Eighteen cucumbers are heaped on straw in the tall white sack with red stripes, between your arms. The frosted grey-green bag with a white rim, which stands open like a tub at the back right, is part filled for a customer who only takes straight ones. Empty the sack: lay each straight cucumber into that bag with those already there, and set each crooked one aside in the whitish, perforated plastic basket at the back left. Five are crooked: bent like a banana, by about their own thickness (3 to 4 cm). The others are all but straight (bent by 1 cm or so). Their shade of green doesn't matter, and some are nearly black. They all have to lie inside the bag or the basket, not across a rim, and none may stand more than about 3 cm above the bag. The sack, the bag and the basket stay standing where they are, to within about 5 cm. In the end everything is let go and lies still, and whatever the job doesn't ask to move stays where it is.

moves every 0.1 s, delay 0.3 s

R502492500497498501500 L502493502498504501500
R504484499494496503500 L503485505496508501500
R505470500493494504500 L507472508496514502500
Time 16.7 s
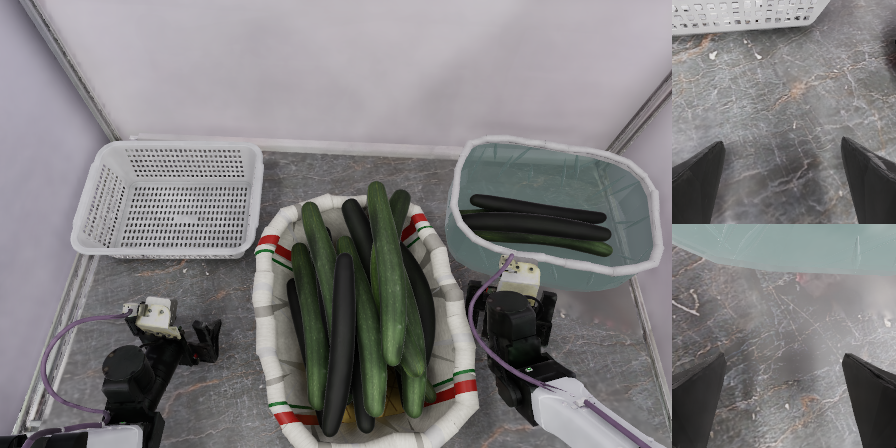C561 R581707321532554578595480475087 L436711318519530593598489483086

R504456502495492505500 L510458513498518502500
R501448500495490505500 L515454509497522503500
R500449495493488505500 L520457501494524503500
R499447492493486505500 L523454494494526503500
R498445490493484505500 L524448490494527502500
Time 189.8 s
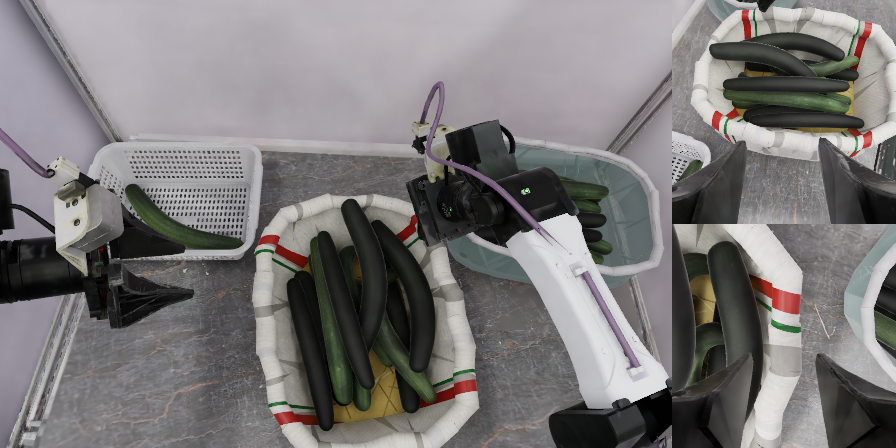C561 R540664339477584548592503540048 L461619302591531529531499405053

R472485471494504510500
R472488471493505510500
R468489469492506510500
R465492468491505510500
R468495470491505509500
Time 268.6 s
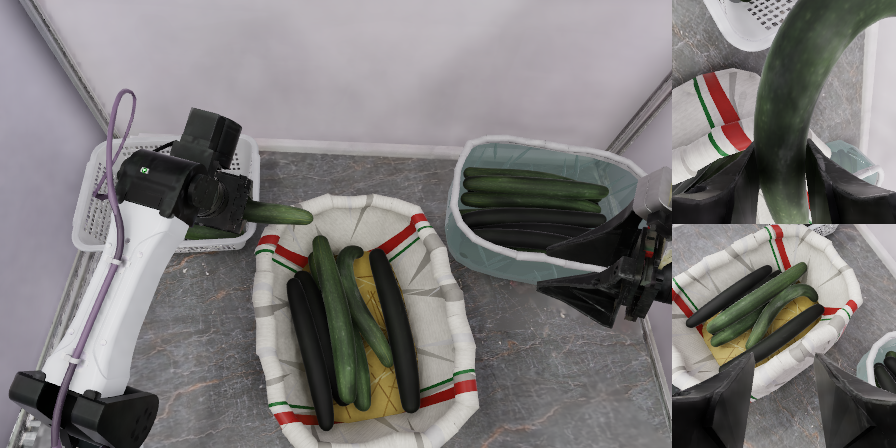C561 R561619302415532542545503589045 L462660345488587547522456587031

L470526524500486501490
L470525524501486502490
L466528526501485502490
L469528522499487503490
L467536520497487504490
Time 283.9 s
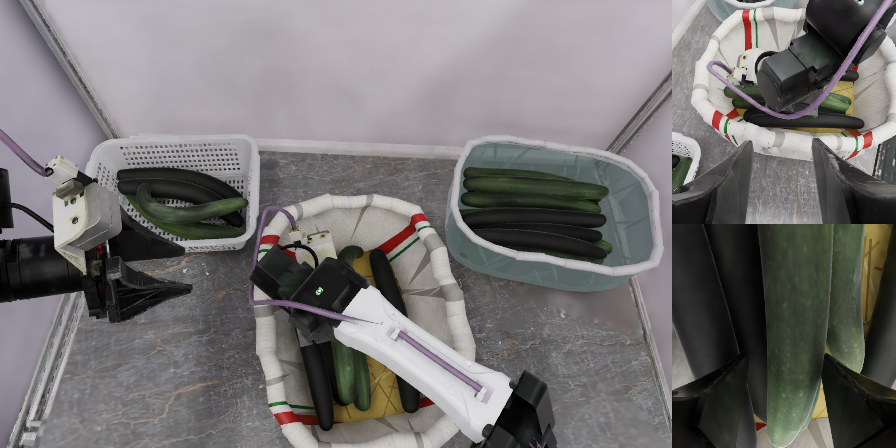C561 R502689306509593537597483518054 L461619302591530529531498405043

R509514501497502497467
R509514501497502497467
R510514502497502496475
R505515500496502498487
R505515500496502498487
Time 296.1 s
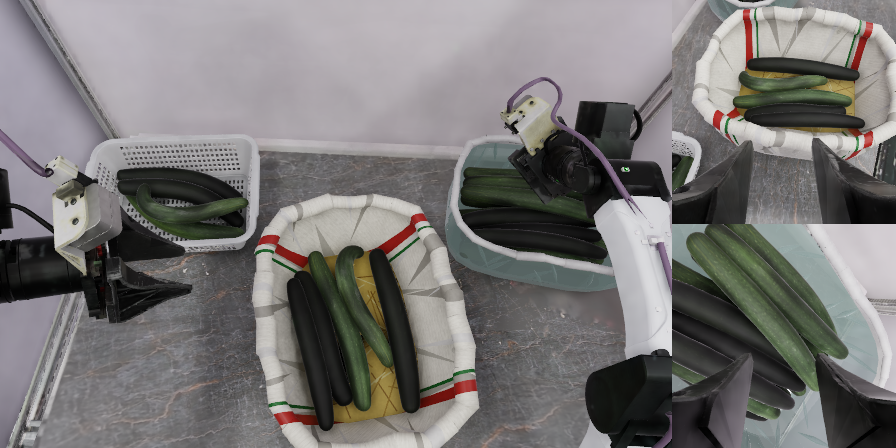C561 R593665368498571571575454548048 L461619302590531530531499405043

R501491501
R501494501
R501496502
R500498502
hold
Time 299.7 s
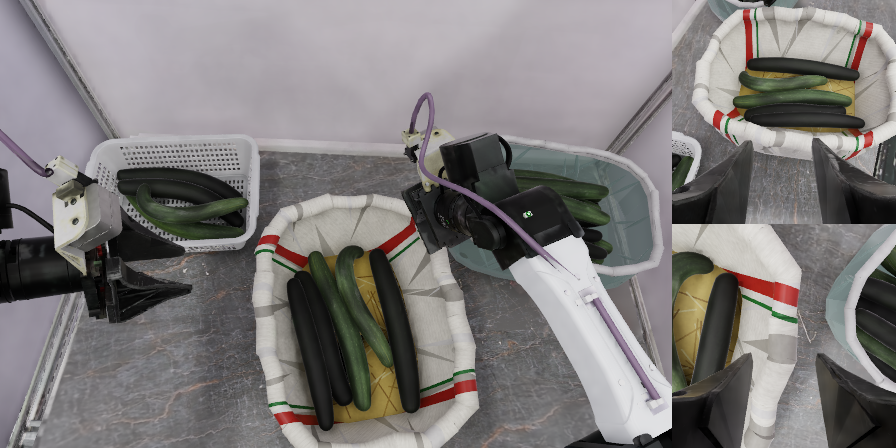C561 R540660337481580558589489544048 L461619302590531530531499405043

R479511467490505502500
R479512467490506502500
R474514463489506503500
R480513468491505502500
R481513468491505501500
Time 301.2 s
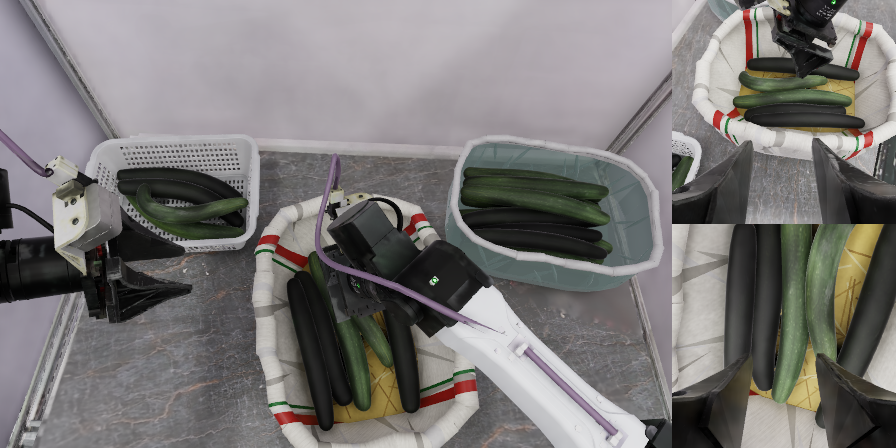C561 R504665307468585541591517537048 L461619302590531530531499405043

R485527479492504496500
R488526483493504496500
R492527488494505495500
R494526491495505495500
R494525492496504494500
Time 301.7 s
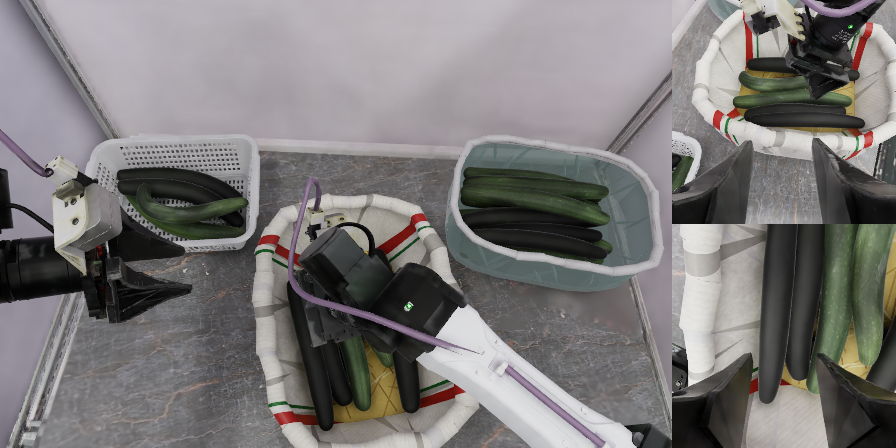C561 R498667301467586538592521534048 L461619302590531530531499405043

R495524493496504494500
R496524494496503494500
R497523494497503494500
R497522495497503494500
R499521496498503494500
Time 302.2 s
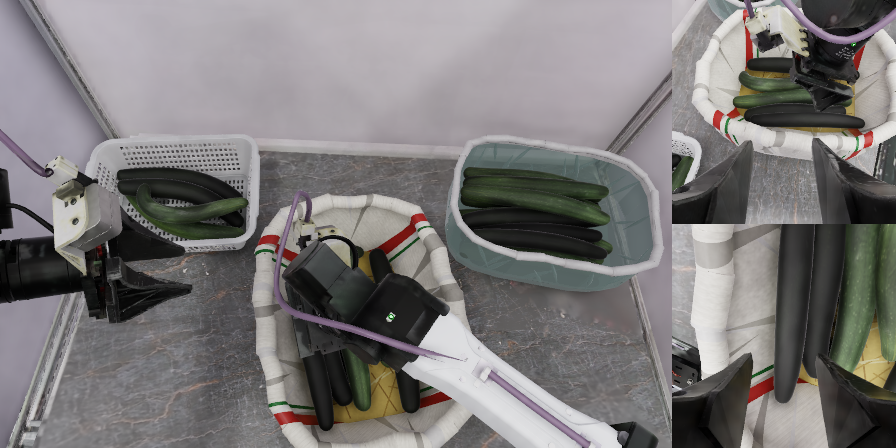C561 R494669298467587536593522531048 L461619302590531530531499405043

R501521498498502494500
R503520499498502494500
R503519500498502494500
R504518500498502494500
R504518500498502494500
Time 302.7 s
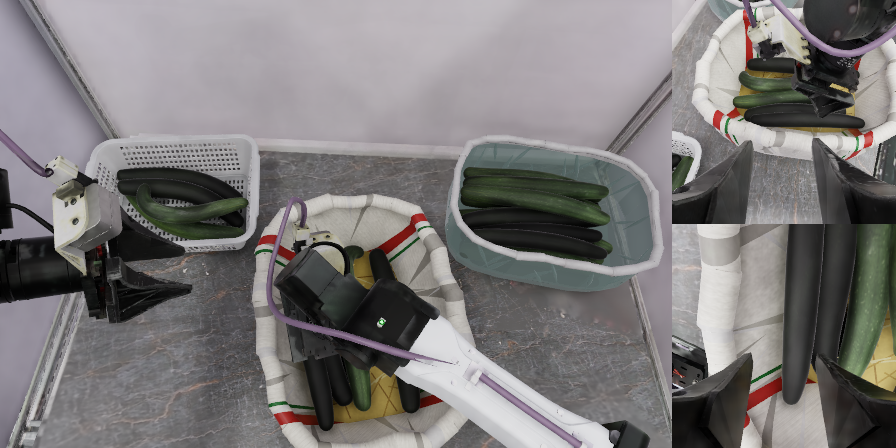C561 R493670296467587536593523529048 L461619302590531530531499405043

R504517499498501494500
R503513499498501495500
R502506498
R502501498
R503498498
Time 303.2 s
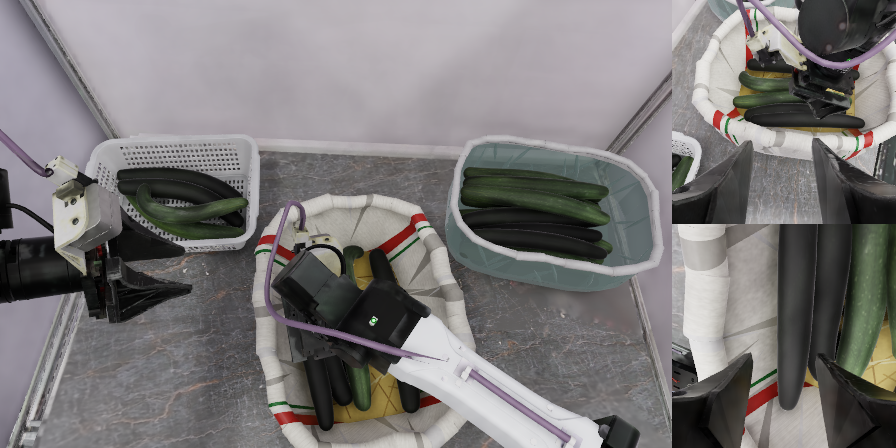C561 R493675297472589535594519528048 L461619302590531530531499405043

R502497498
R502497499
R501497499
R500496500
R499496500
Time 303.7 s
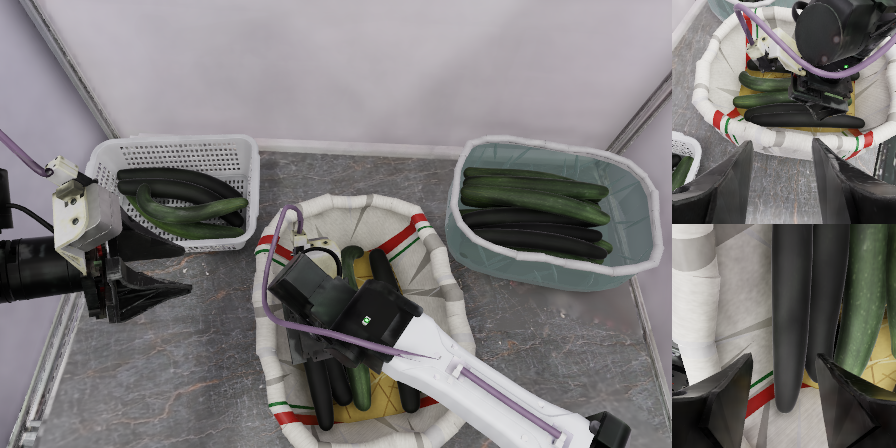C561 R494676296474590534595518527048 L461619302590531530531499405043

R499496501
R498496501
R498496501
R496505501500500500495
R495515500498500498495
R495525500496499495500
R494534500495499493500
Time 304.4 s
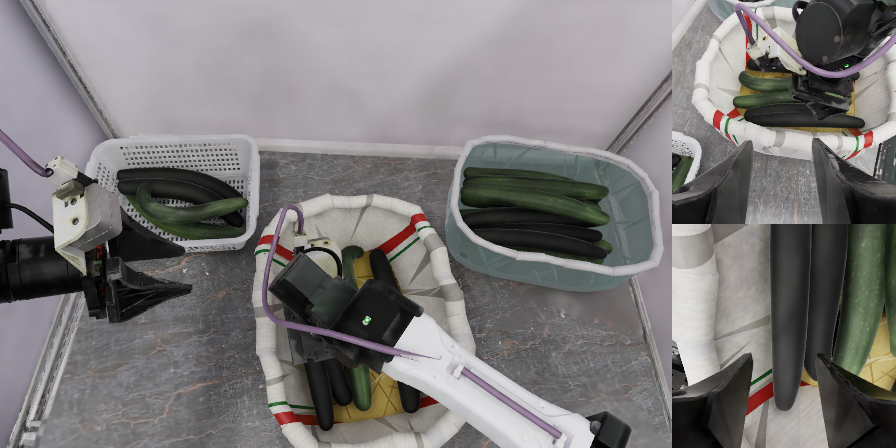C561 R494675296473590534595518527047 L461619302590531530531499405043

R495537500495499492500
R496532499495499493500
R497525498497499495500
R498518499498500497500
R498516499498500497500
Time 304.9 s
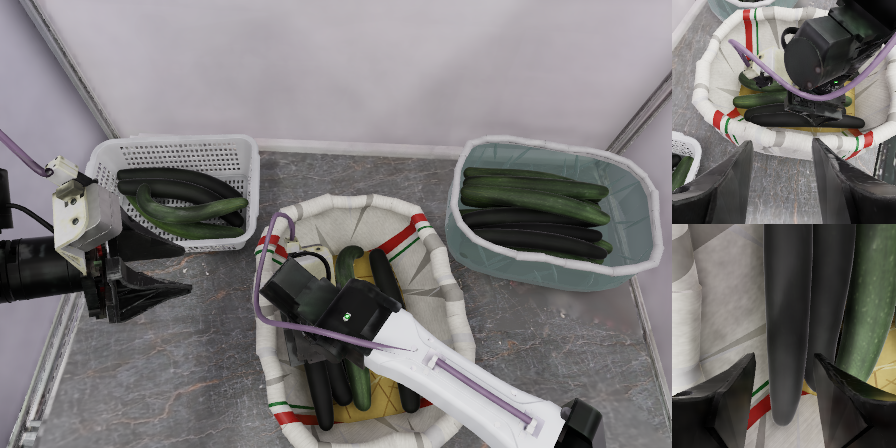C561 R493685296480594529596512527043 L461619302590531530531499405043

R498517500498500497500
R499520500497500496500
R498520500497500496500
R498517500498500497500
R498515499498500497500
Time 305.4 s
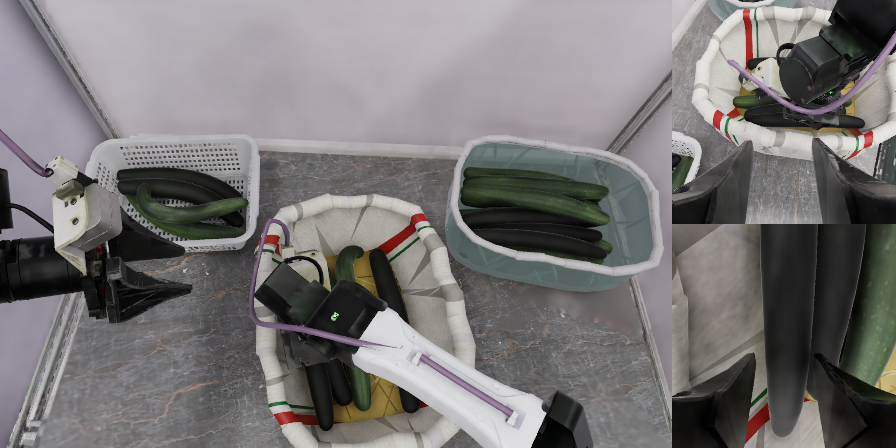C561 R492688296482595527596510527043 L461619302590531530531499405043

R498511499
R499510500
R499509500
R499509500
R499509500
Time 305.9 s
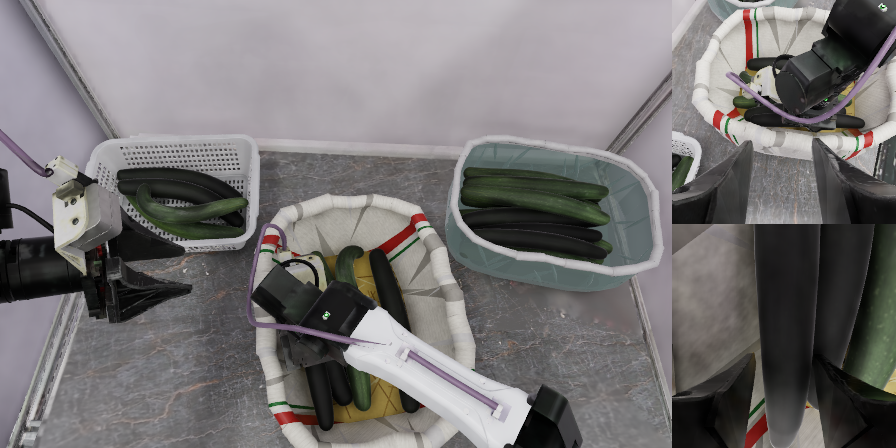C561 R492691296484595526596509527043 L461619302590531530531499405043

R499509500
R499509500
R499509500
R499509500
R499508500
R499508500
R499508500
R499508500
R499508500
R499508500
R499508500
R499508500499500499473
R499508500499500499473
R499507500499500500480
R498506499499500501486
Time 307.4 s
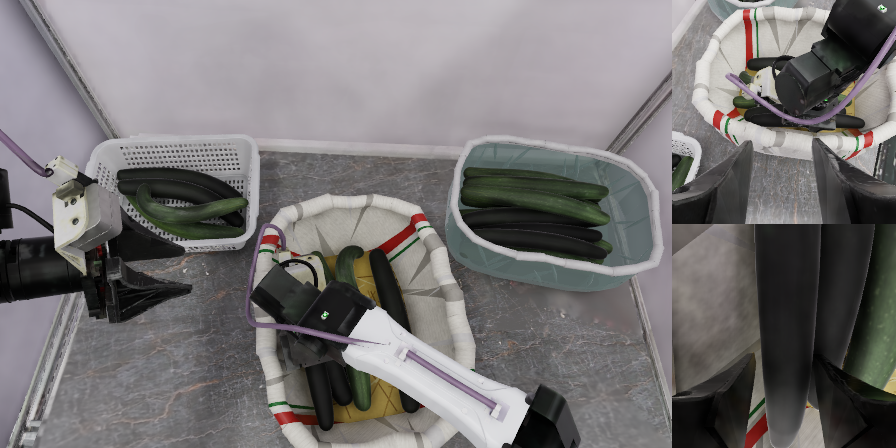C561 R492691296485595526596508527036 L461619302590531530531499405043

R498506499499499501485
R498506499499499501485
R498503499
R498501499500500502490
R499492500501500504490
R499484500502500505490
R501469501502500506490
R502454503502500506490
R505440504503500506490
R507427506504500507490
R512429504503499506490
R518437501502499504490
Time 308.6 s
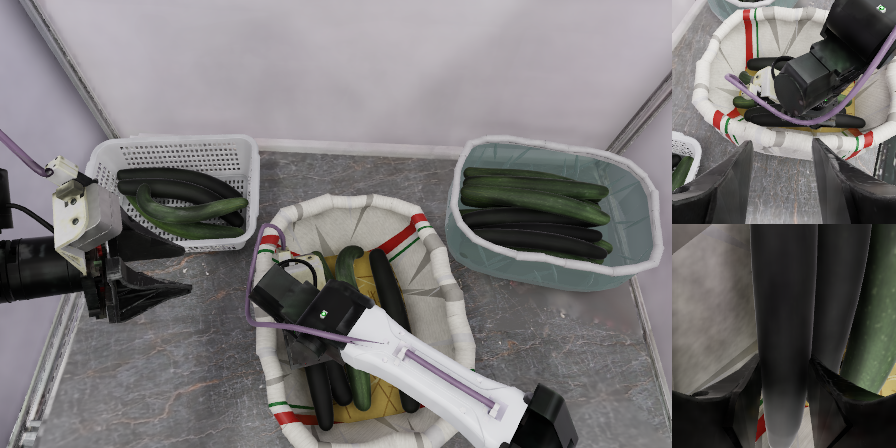C561 R491688297485595526596508527031 L461619302590531530531499405043

R519456499
R519471498
R516479497
R513480498
R510477500501499503490
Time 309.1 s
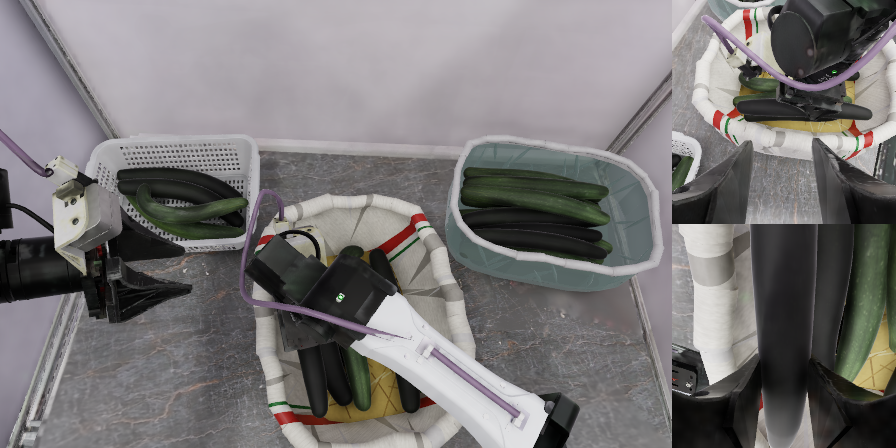C561 R491672298481594529596512526031 L461619302590531530531499405043

R509475501502499504490
R508476501502499504490
R506481500502499504490
R504485498502499503490
R502487497502499503490
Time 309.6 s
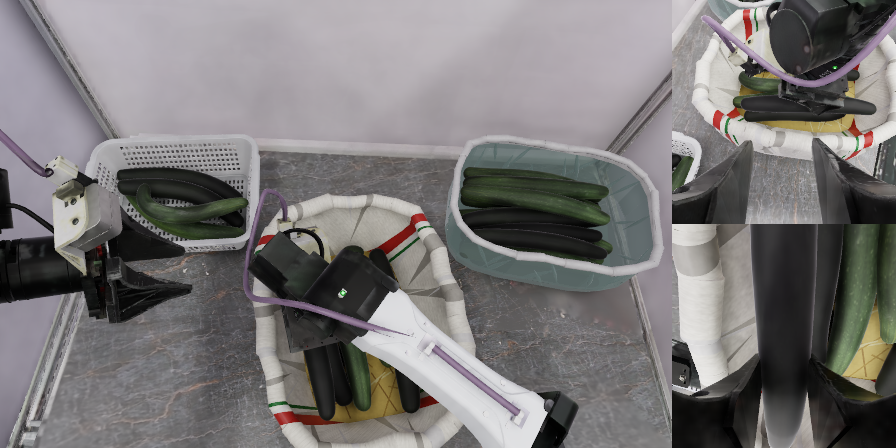C561 R493671298482594527596511527031 L461619302590531530531499405043

R501490498
R500495499
hold
R498505500
R498505500
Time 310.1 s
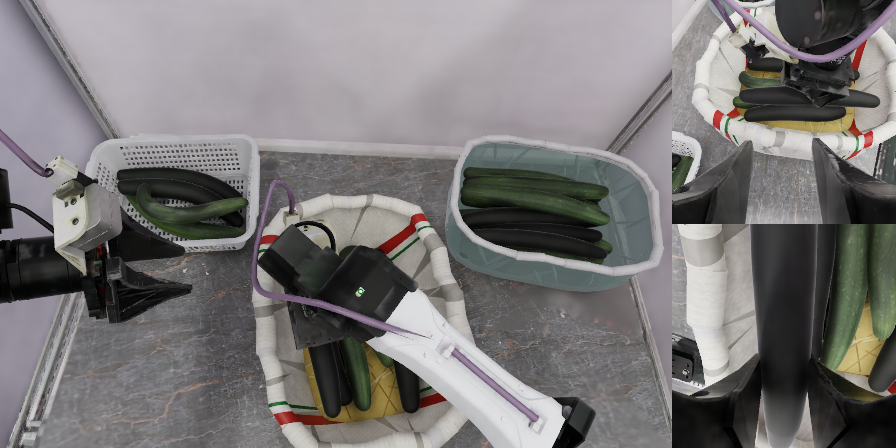C561 R495666298478593529595513528031 L461619302590531530531499405043

R498505500
R499505501
R499505501
R499505501
R499505500
R499504501
R498503501
R498501502
R498501502
R498501502
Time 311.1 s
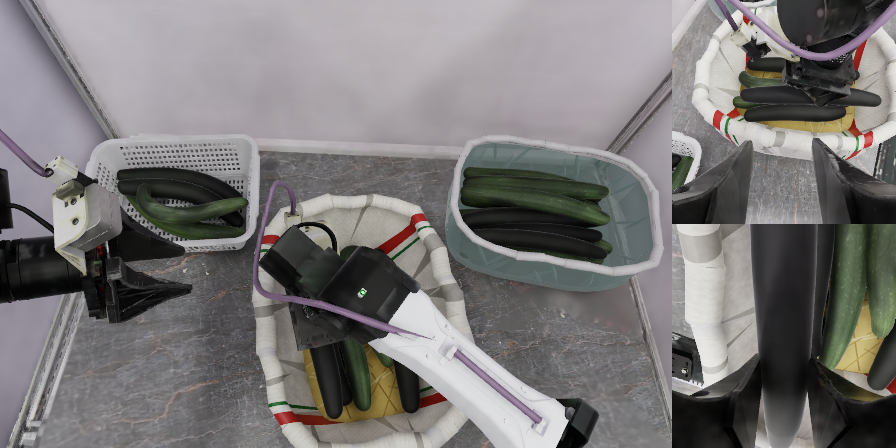C561 R495667297479594529595513528031 L461619302590531530531499405043

R498501501
hold
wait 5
R500498501
R500497501
R500497500
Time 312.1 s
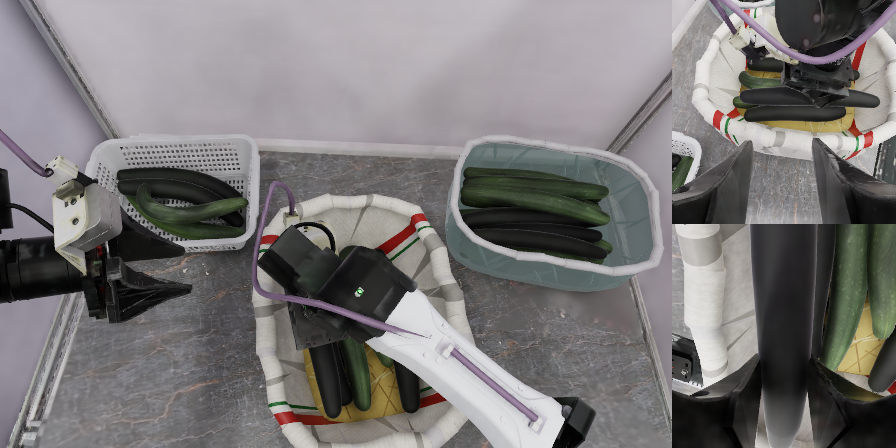C561 R495668298480594528595512528031 L461619302590531530531499405043

R510494505501497499490
R520491510501494498490
R532488515501492496490
R543485519501491495490
R541485514501491495490
R543483511502490495490
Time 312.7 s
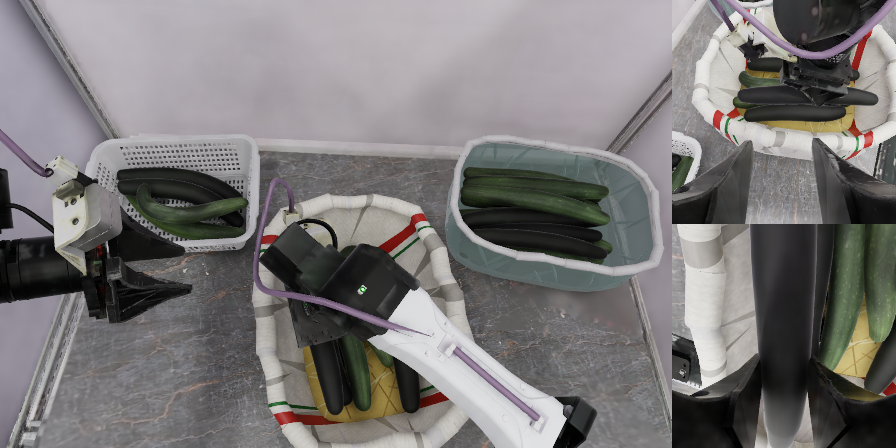C561 R497667300479593529594512531031 L461619302590531530531499405043

R543480507502489495490
R546476508503488496490
R549475509503488496490
R552476512504488495490
R551477512505488495490
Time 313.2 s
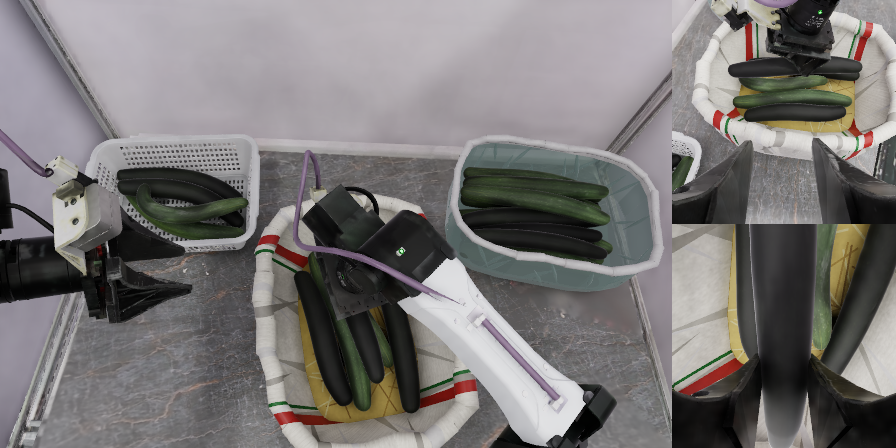C561 R510665309483594529592505538031 L461619302590531530531499405043

R539481505504489496490
R537483505504488496490
R539485506503488495490
R545487510503488494490
R538489506502490495490
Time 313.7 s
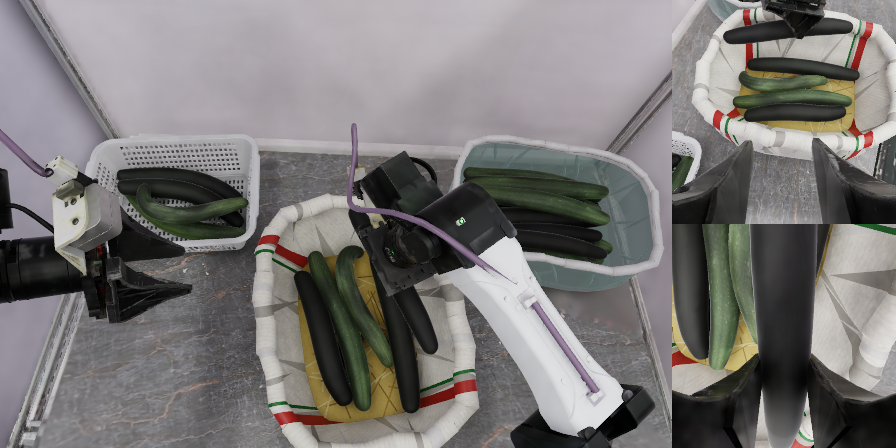C561 R526660317485593532589498546031 L461619302590531530531499405043

R538489509503490495490
R537489509504488495490
R540489513505486494490
R533489509505489496490
R534491512506489496490
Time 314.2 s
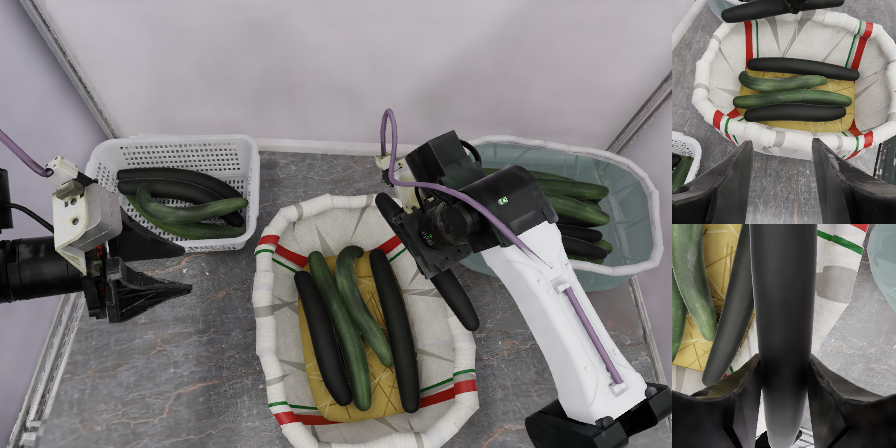C561 R539660324488594533584492554031 L461619302590531530531499405043

R533492515506488496490
R537494519507486495490
R529494516506488496490
R530497518506488496490
R528499520506487496490
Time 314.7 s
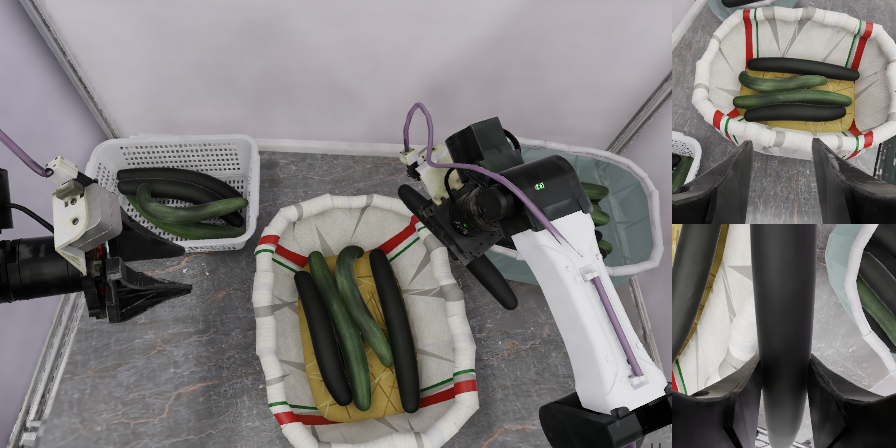C561 R554659331490593536576483563031 L461619302590531530531499405043

R531501524506486495490
R524501519505488496490
R526505522505488496490
R524509526505487496490
R528513531506486495490
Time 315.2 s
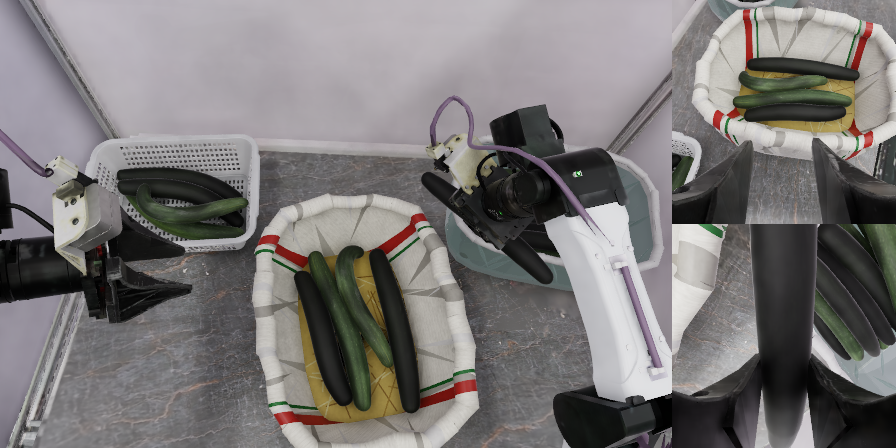C561 R566659338492591541569476568031 L461619302590531530531499405043

R522514526504488496490
R523517528504488496490
R522517530505487496490
R524518534506485496490
R520516528505488497490
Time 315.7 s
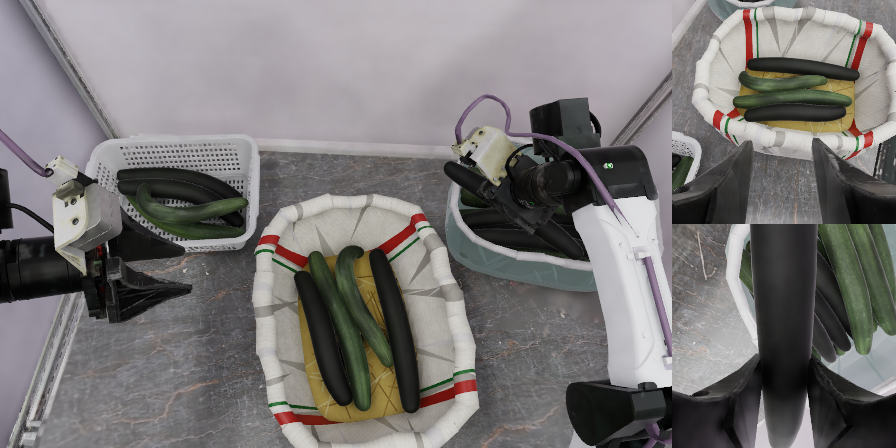C561 R577661346493589546560467573031 L461619302590531530531499405043

R521516530506488496490
R520517532507487496490
R521519536508485496490
R517517530506488497490
R518519531506488497490
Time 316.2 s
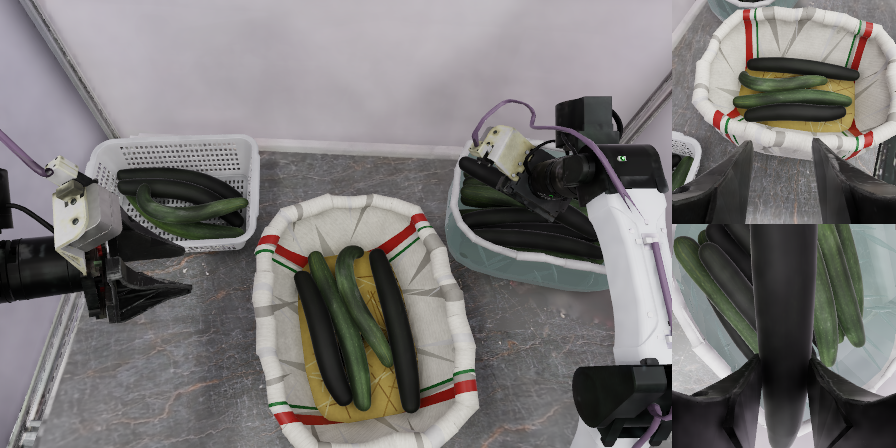C561 R586665356492586550549460577031 L461619302590531530531499405043

R517520532507487497490
R518520537509485497490
R514515530509488498490
R514517531509488497490
R513519533510487497490
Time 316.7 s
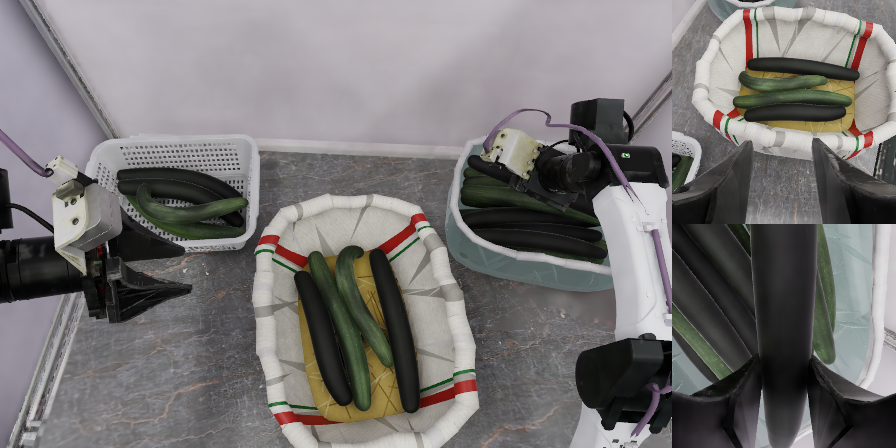C561 R597673367490584554537453580031 L461619302590531530531499405043

R512520537510486497490
R513528539510485497490
R513531538510485497490
R509522534511486497490
R506518533513486497490
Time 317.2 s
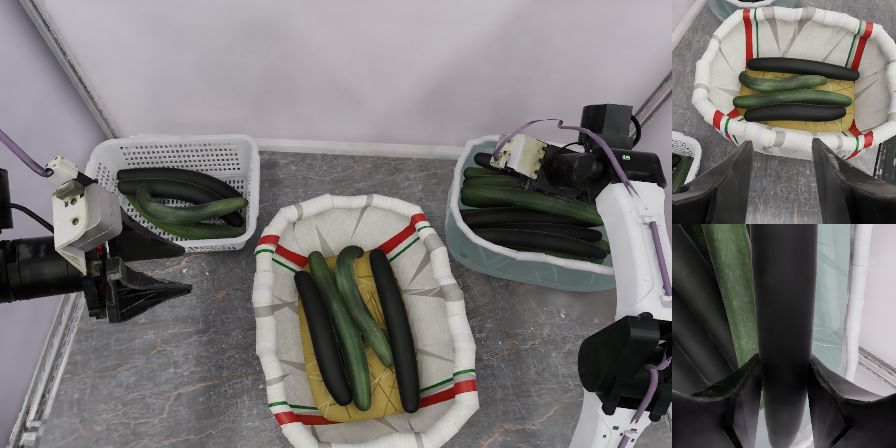C561 R604683377488581558525446580031 L461619302590531530531499405043

R503519533513485497490
R500521526510488499490
R498524518507491500490
R497519509505494501490
R496516505503495502490
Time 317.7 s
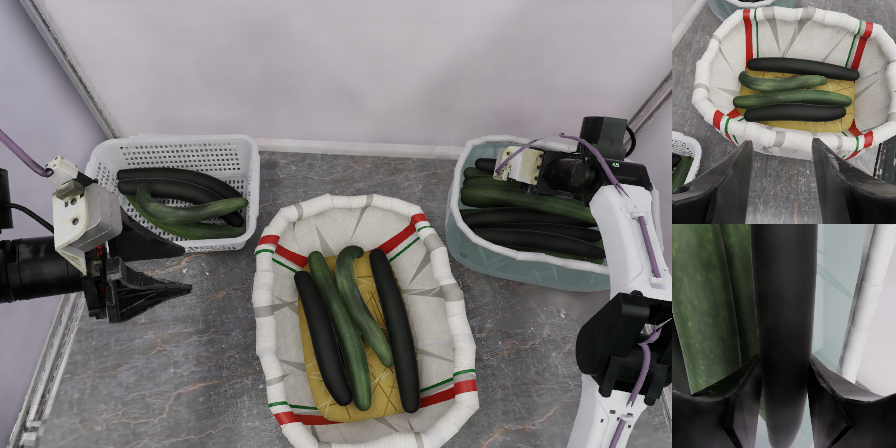C561 R608692386485576563513439578031 L461619302590531530531499405043

R496516500501496502514
R496515497499496503514
R496515496498497503513
R496519492496497504500
R496519491495498503500
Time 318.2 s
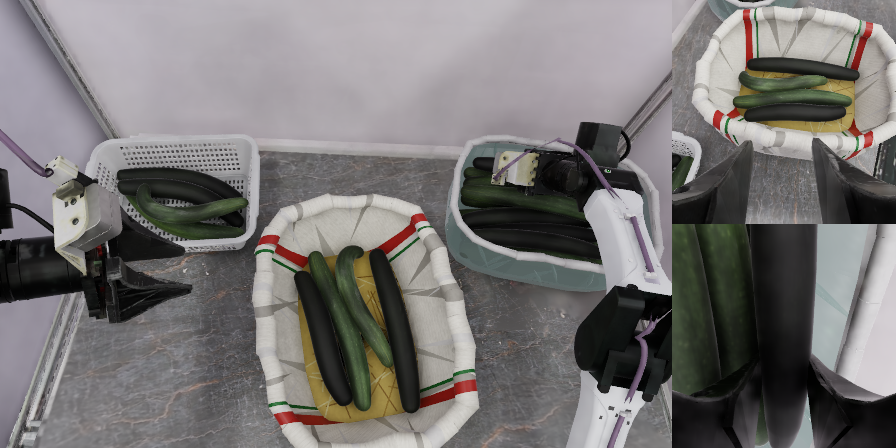C561 R608693390484571568509432573043 L461619302590531530531499405043

R496519491495498503500
R497519490494498503500
R497516489494499503500
R496514488494499503500
R495506483493500502500
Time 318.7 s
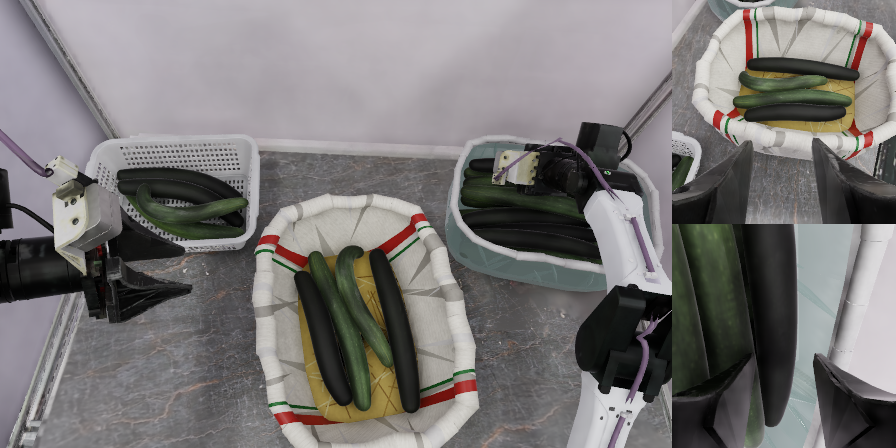C561 R608693390483570569508431572044 L461619302590531530531499405043

R494498478493500502500
R490487472492506505500
R486475468491512508500
R483464468492518512500
R483451471496523513500
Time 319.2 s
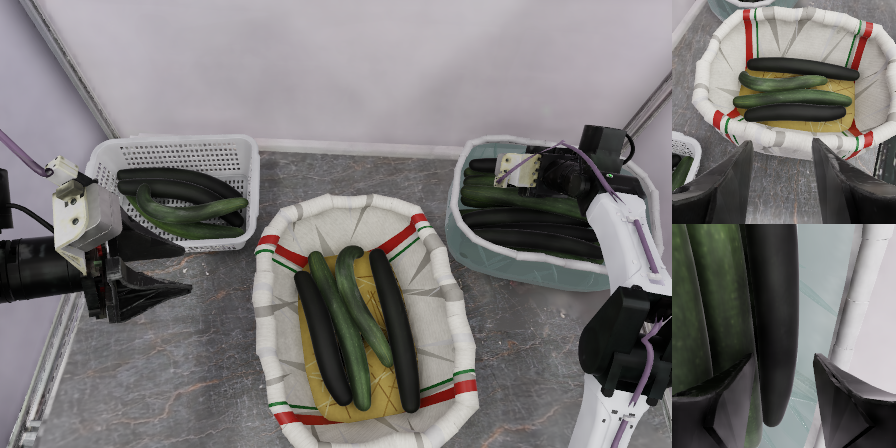C561 R608692388481570569508431572044 L461619302590531530531499405043

R480440474500525513500
R479435475502527513500
R481437477503528514500
R483442477503529514500
R485449478503530515500
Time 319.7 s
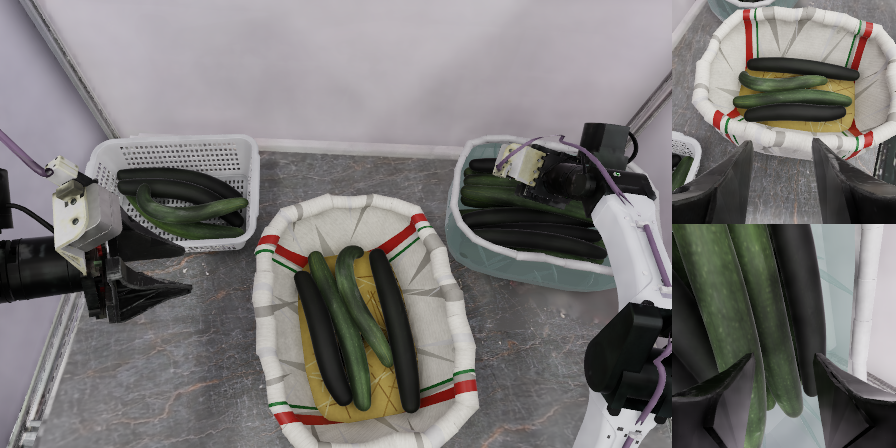C561 R602683378484573566534441574044 L461619302590531530531499405043

R487453478503530515500
R488456481504528513500
R490458483505527512500
R494464489505520508500
R497469493506515504500
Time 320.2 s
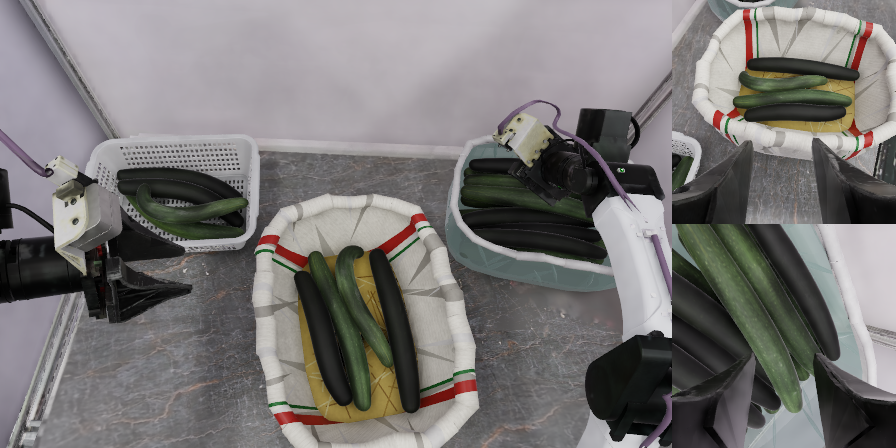C561 R595671371491572569563451560044 L461619302590531530531499405043

R500472497506510501500
R501472499506507499500
R500472499507505499500
R499471500507504499500
R499472501507503499500
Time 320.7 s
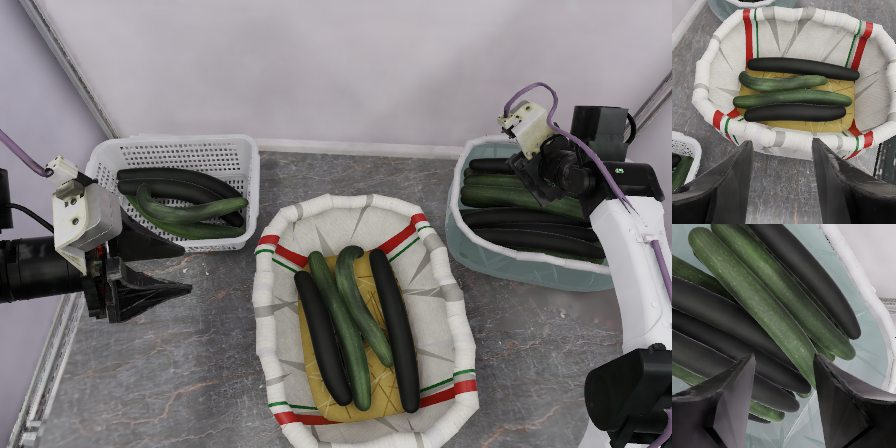C561 R593669368496572569575456550044 L461619302590531530531499405043

R499475501506502499500
R500484502504501499500
R501496501
R501504501
R500507501
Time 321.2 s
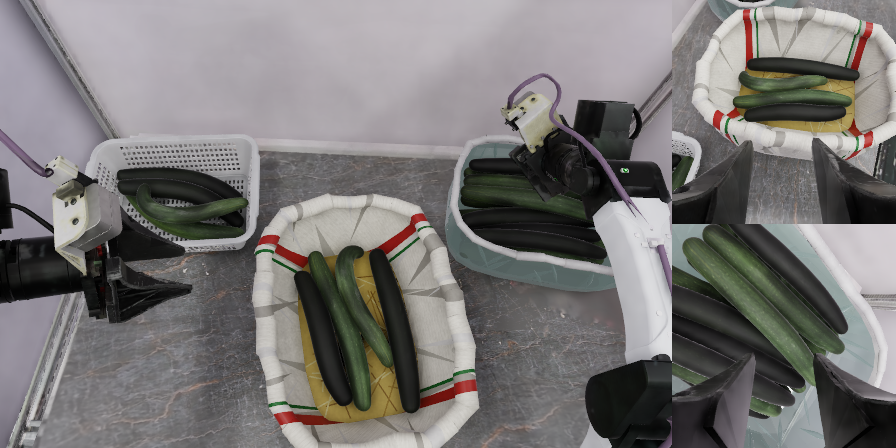C561 R593661368500568574576452544044 L461619302590531530531499405043

R500507501
R500507501
R500507501
R500507501
R500506501
R500506501
R500506501
R489505495498501502500
R479503490497502504500
R467501483496503506500
R459497477496503507500
R465494477497504507500
R467489474498505508500
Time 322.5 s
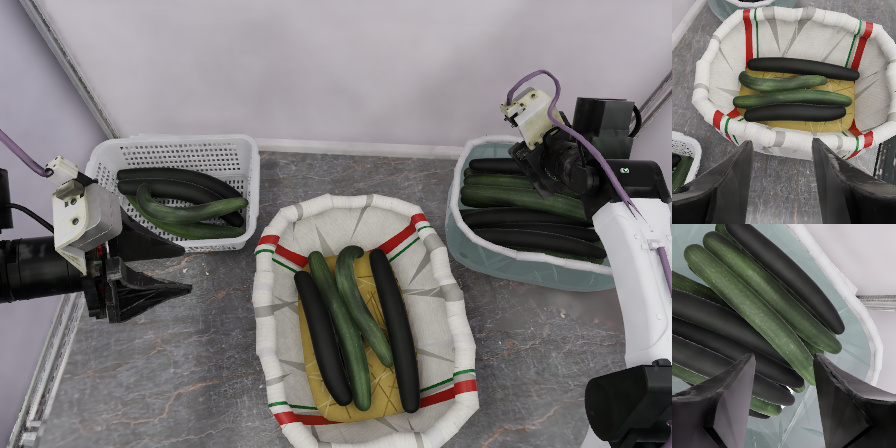C561 R588661367499568573577454545044 L461619302590531530531499405043

R469483472499506508500
R467483470499506509500
R463484468498505509500
R462488468498505509500
R463490468497505509500
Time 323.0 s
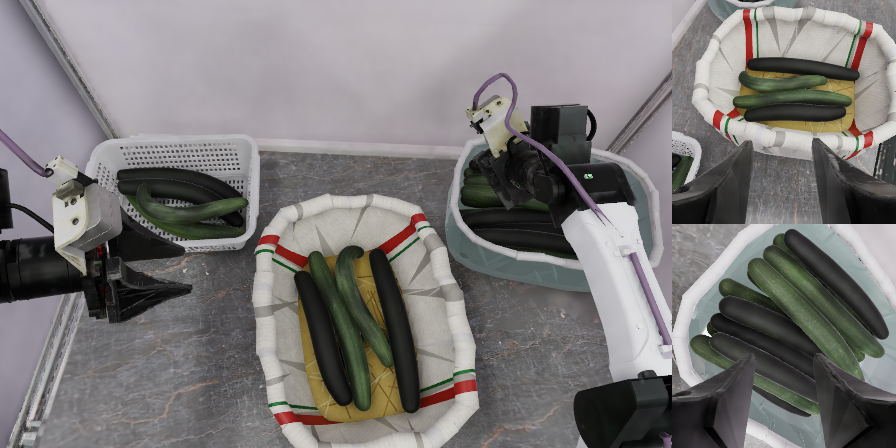C561 R573661361494571570581463545044 L461619302590531530531499405043

R476492474497505507500
R476492474497506507505
R476493472497506508505
R470493468497506509500
R475492472498504507500
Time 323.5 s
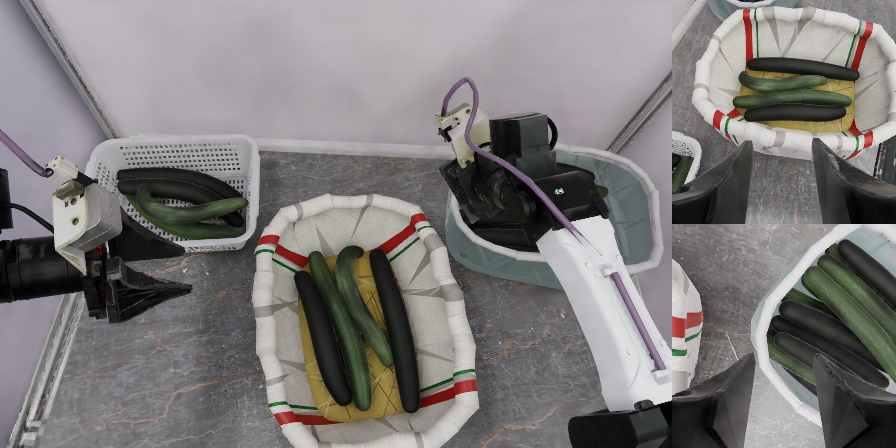C561 R557660353488573567584472546045 L461619302590531530531499405043

R475492472498505507500
R476494472497506508500
R472498468495506508500
R479497473496505507500
R480499472496506506500
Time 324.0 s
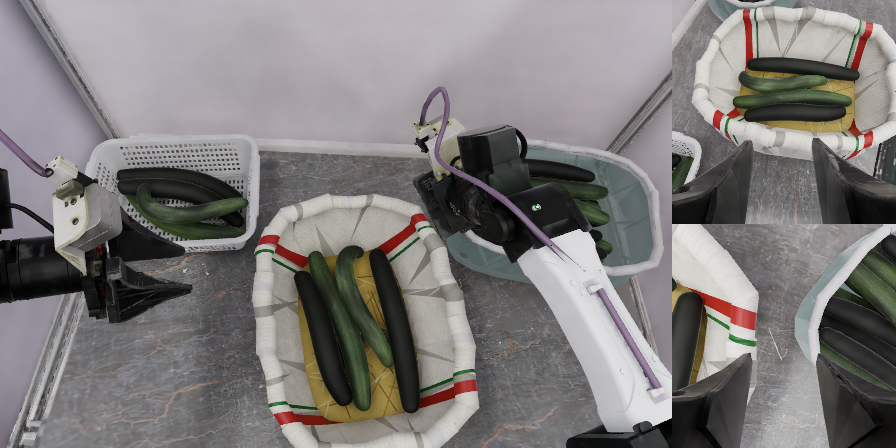C561 R545660345483575564588481544049 L461619302590531530531499405043

R481502470495507507500
R479503468494507507500
R476507464492507507500
R478511464491509507500
R487511469492509505500
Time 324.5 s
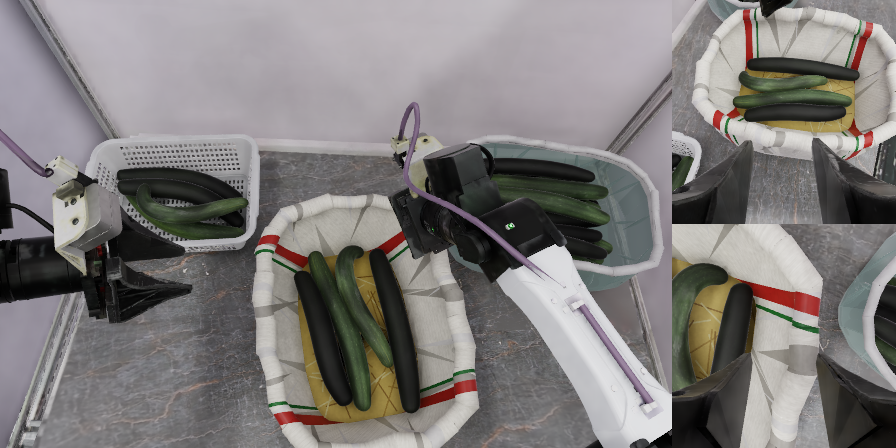C561 R534663335479578559590491543049 L461619302590531530531499405044

R492517470491511504500
R496518471491512504500
R500514477493510503500
R502514480494510502500
R504512484495510502500
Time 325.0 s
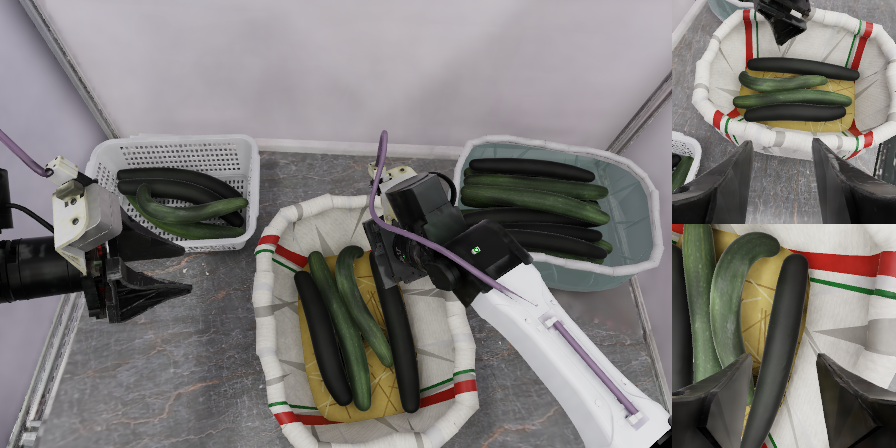C561 R525670324478583551593502537049 L461619302590531530531499405044

R505513485495510502500
R504508488497508502500
R504505492499507502500
R503502494500506502500
R503501495501505502500
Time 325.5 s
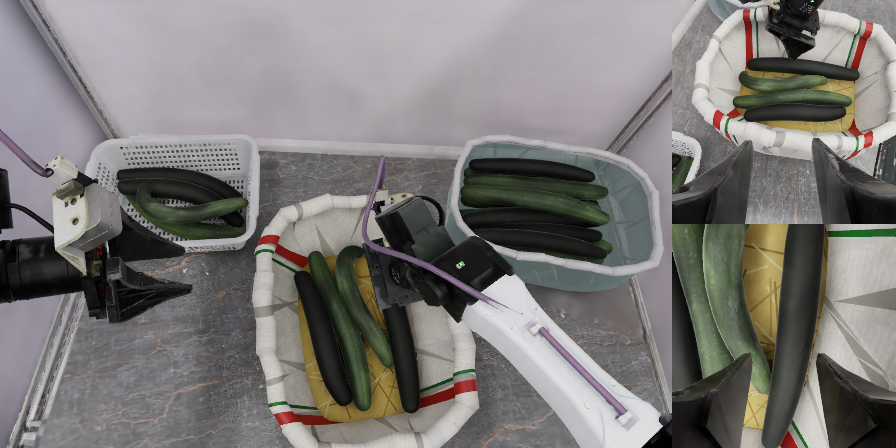C561 R526679318482589543596506527049 L461619302590531530531499405044

R503500496501504501500
R503501497501504501500
R503501497501504501500
R503502497501504501500
R503499497501503501500
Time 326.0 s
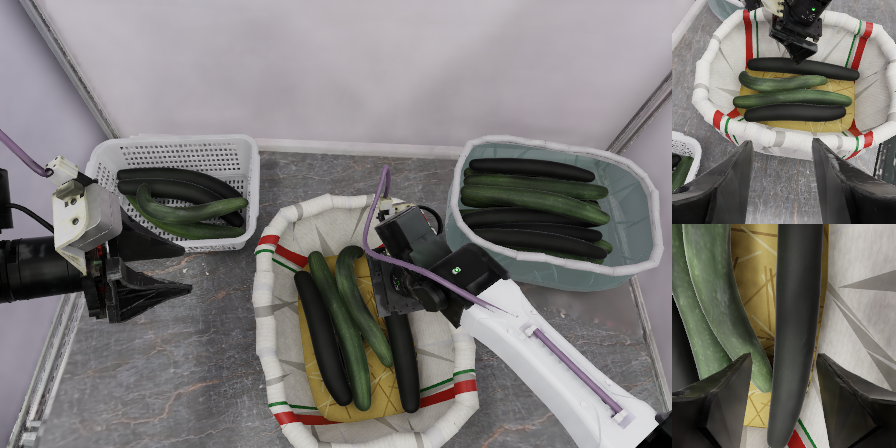C561 R526682316484590541597507523049 L461619302590531530531499405044

R502496499502503501500
R502493500503502501500
R502493500503502501500
R502493500503502501500
R502493499503502501500
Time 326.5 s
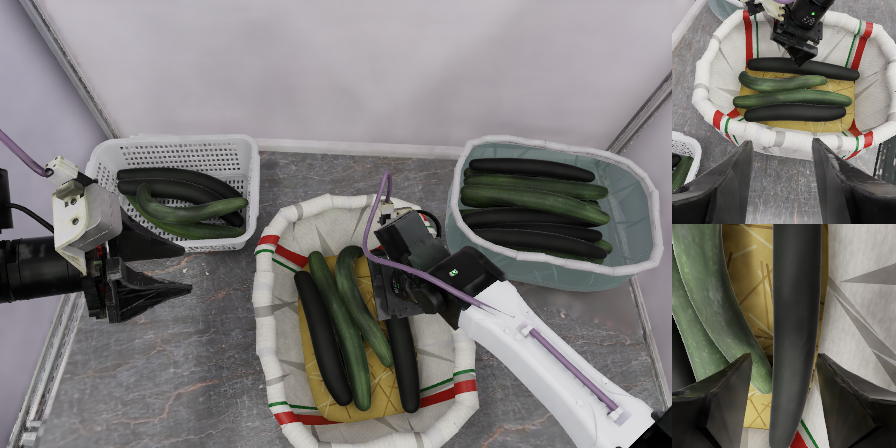C561 R527684315485591540598507520049 L461619302590531530531499405044

R502494500
R502496500
hold
hold
R500502500
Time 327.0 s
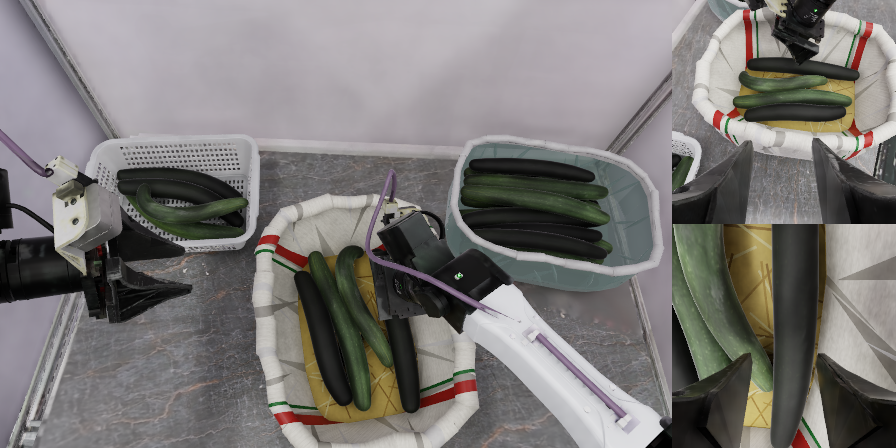C561 R527682315484589542598508519049 L461619302590531530531499405044

hold
hold
R502511499497499498505
R504519499495499496505
R504529499492499494500
R504537499490499493500
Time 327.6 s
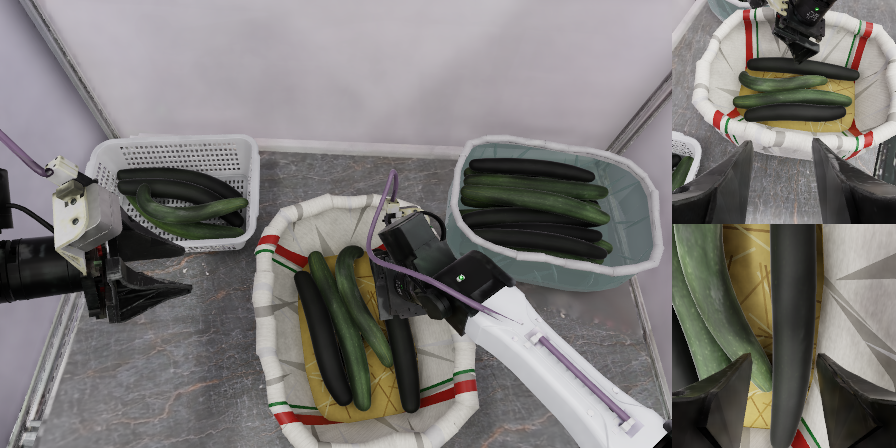C561 R527682315485589543598508519050 L461619302590531530531499405044

R503542499489499492500
R504543499489499492500
R504537499490499493500
R504532499491499494500
R503525499493499495500
